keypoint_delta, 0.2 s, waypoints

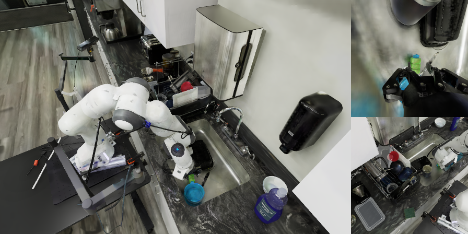R 104 1127 595, 27 96 9, 94 -28 18, 57. Camera 1172, 0 71 70, 100 0 0

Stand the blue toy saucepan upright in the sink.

R502499503505499502496502501
